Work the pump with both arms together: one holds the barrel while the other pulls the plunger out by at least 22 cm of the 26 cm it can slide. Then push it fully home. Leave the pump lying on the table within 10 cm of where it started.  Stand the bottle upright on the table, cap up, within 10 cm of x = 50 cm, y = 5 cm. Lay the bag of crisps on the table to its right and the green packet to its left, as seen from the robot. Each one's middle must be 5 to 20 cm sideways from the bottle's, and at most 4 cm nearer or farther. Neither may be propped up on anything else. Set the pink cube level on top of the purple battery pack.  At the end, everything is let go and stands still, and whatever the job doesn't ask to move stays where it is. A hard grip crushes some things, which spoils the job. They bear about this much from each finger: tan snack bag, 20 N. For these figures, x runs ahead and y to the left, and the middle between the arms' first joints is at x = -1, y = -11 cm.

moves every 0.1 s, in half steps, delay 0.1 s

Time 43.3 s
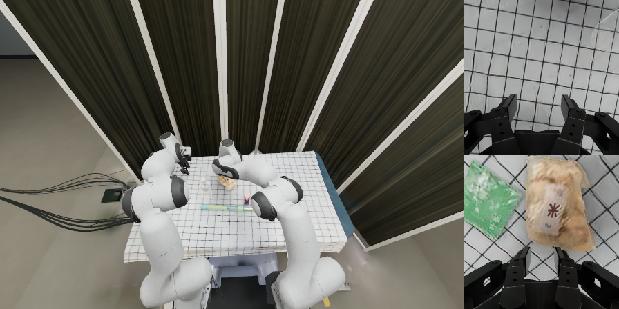C550 R487766433491599509430500429031e548662330 L425753424517598500514497401055e438641318

R480508523500504500500 L485504513501496516500
R485508517500506500500 L491502511501496512500
R489508513 L491502509499496510500
R493504508 L494504506499498508500
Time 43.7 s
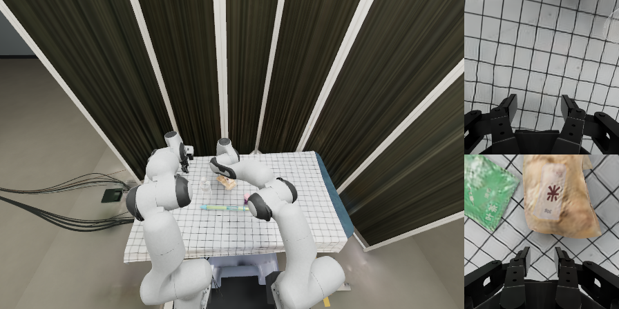C550 R483767437491599509427500431031e546669332 L423753426507600500517499402054e441642319

R493504508500502502500 L496504504500498506500
R491506509 L496502506500498506500
R489508511500504500500 L493502508502498506500
R487508511 L495502508502498506500
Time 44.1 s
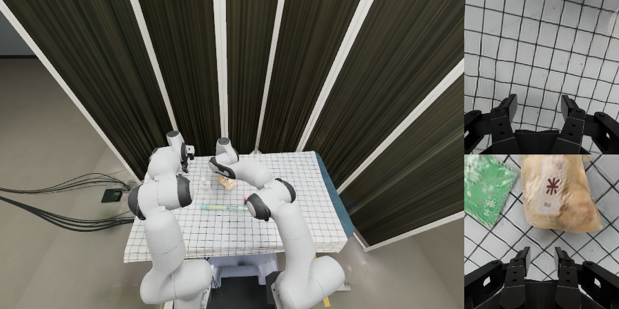C550 R482768438491599510426500432031e545671333 L422753427503600500518500402054e442642320

R491504507 L496504504
R498502504 L496504500
hold
hold
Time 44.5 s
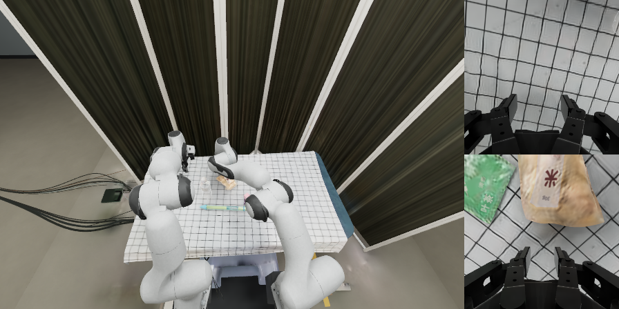C550 R480768439491599510426500433031e544674333 L422753428501600501519500402054e442642320

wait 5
R500506500
R500512500
R500516500
R500514502
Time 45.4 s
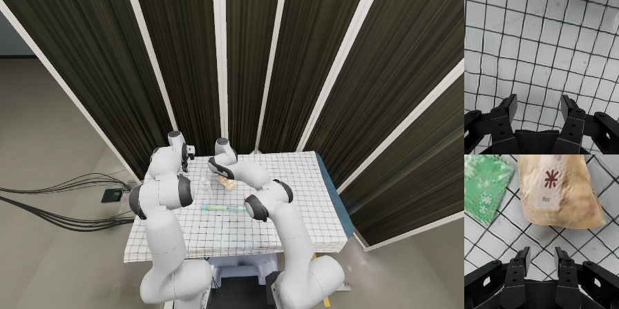C550 R480769439491599509426500433031e544675333 L422754428500600501519501402054e442643320

R500512502
R500512502
R498514502
R498514502
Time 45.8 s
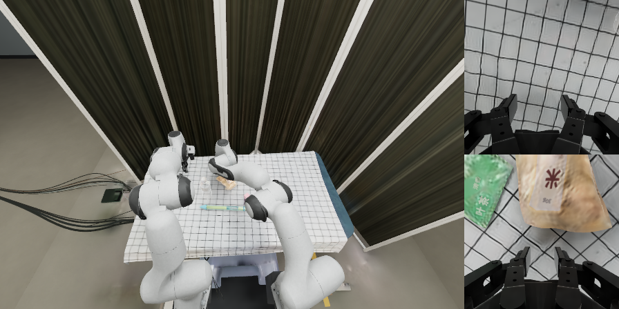C550 R481772439491599509426500433031e543676334 L422754428501600501519501402054e442643320

R498508502
R500508500
R500510500
R500516500
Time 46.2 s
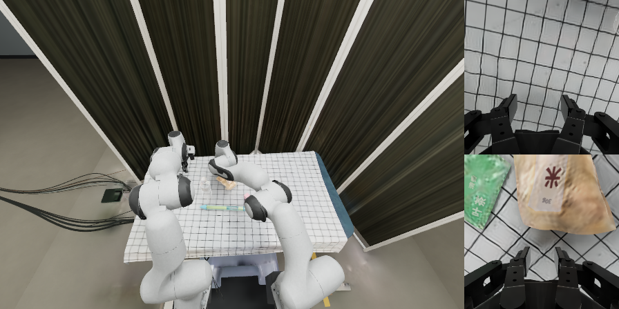C550 R480774439491599510426500433031e543678334 L422754428501600501519501402054e442643320

R500516502502498500500
R498508502
R500508500
R500510500
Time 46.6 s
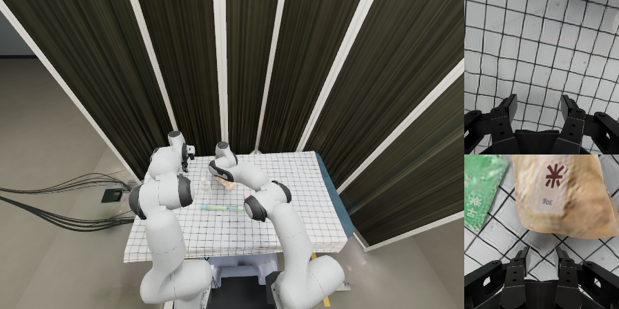C550 R480777439491599510426500433031e543679334 L422754428501600501519501402054e442643320

R500516500
R500514502
R500506502
hold
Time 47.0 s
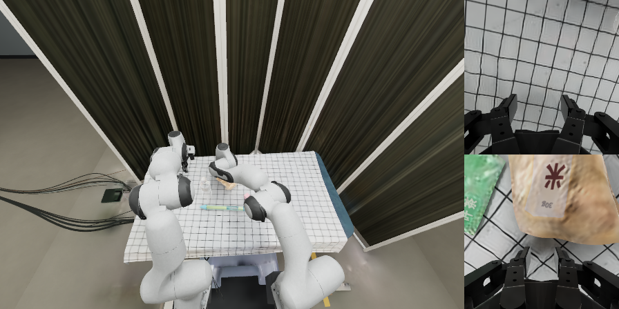C550 R481780439491599510426500433031e543680335 L422754428501600501519501402054e442643320

hold
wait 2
R507502486
R516504473
R533502462500510500500
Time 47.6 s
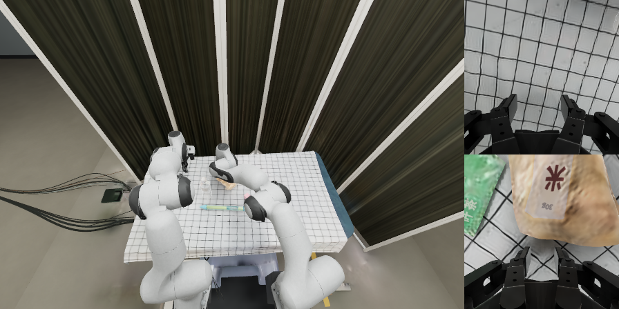C550 R481781438491599510426500433031e543678334 L422754428501600501519501402054e442643320

R543498459500522502500
R547498455500528502500
R543500453500532500500
R540500451500532500500
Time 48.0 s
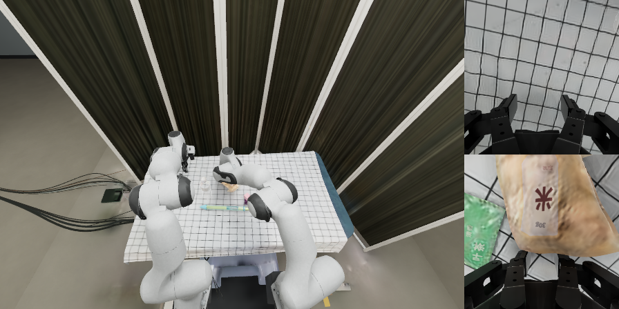C550 R490780430493599511416500446031e546666331 L422754428501600501519501402054e442643320

R533498454502528500500
R522498468502518500500
R518500473500516500500
R512502475500516500500
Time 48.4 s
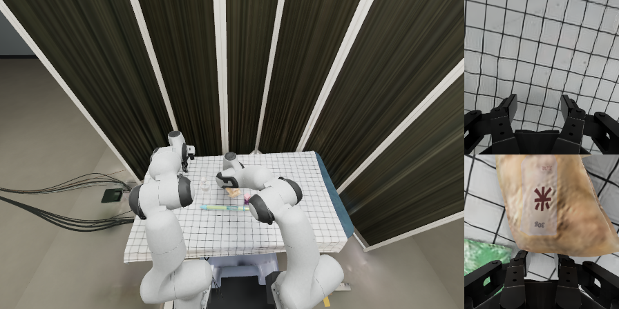C550 R496780422495599513408500461031e546657326 L422754428501600501519501402054e442643320

R516500475500514500500
R512498479500512500500
R509498485500510502500
R505500490502506500500
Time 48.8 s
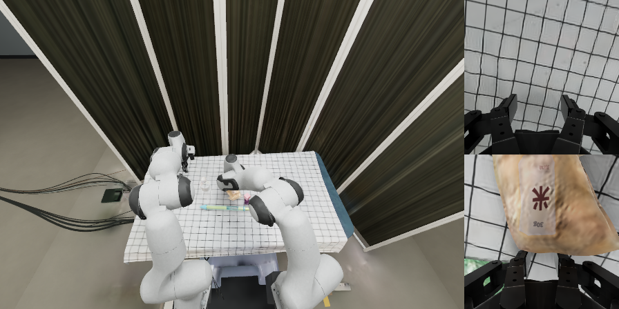C550 R498780418496599513404500471031e545654323 L422754428501600501519501402054e442643320

R505500488500506500500
R505500486500508500500
R507498484500508500500e487490483
R507500484500506500500e483490483
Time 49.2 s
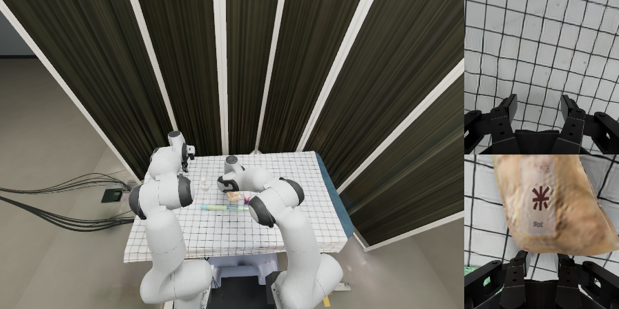C550 R500780416497599513403500476031e545653322 L422754428501600501519501402054e442643320

R499500490
hold
R504498502
hold
